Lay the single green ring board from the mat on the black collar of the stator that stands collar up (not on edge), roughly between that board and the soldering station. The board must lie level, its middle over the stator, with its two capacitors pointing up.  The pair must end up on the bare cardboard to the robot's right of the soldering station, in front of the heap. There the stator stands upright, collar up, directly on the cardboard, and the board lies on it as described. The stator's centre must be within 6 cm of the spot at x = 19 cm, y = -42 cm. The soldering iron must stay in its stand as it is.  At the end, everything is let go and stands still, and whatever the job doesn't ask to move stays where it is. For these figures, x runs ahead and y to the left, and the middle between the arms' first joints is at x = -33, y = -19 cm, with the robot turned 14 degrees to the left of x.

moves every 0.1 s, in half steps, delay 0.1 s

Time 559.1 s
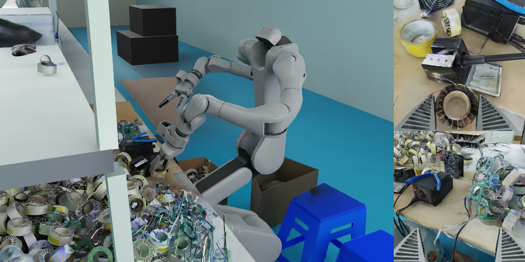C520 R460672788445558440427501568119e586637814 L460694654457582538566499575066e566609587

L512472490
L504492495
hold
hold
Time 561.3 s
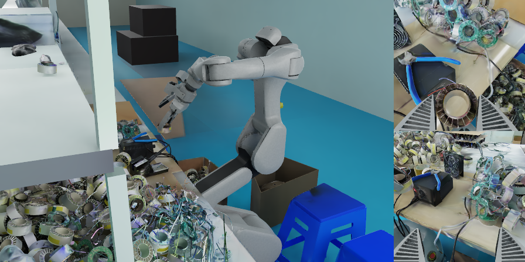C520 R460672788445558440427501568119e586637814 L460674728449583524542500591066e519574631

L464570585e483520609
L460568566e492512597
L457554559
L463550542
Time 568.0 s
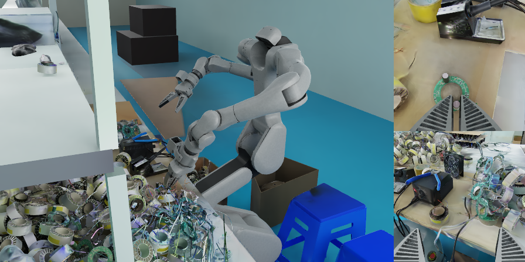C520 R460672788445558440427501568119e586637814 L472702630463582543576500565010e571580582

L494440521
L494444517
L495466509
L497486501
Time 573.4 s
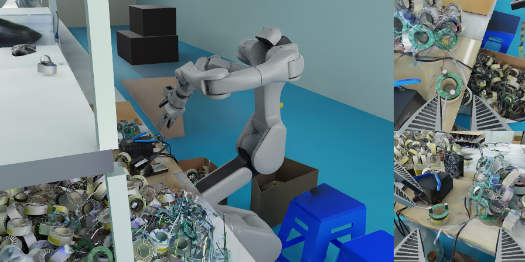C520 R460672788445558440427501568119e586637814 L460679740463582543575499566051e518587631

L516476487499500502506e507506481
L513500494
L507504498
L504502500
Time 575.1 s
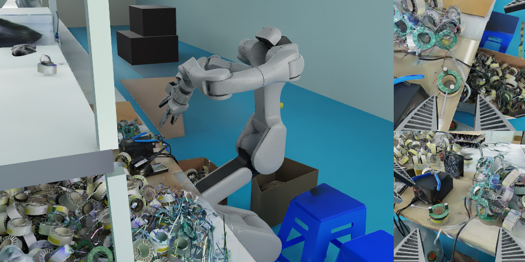C520 R460672788445558440427501568119e586637814 L463675738462582543575500566060e520586627

hold
hold
hold
hold
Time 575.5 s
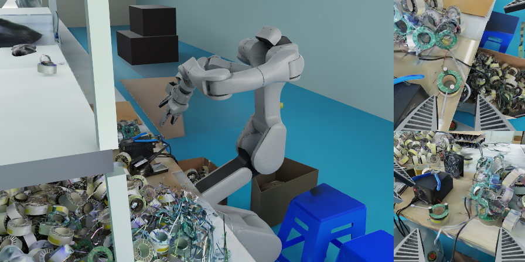C520 R460672788445558440427501568119e586637814 L463675738462582543575500566060e520586627

done
